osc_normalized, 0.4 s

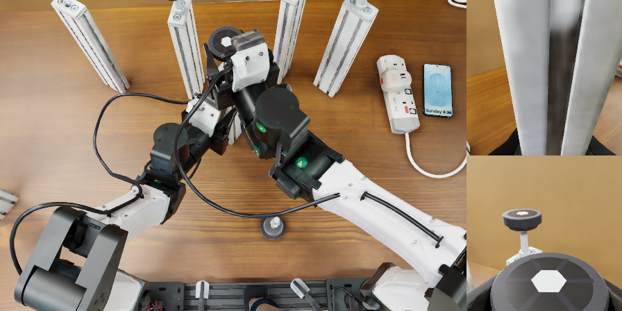R 392 46 369, 93 38 1, 38 -93 0, 57. L 378 45 174, 78 -59 -19, -60 -80 1, 30. Camera 28 32 911, 31 1 -95, -2 -100 -2

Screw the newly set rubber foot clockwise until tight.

[-0.037, 0.033, 0.006, -0.011, 0.009, -0.800, 0.06, 0.000, 0.000, 0.000, -0.002, 0.001, 0.003, 0.71]
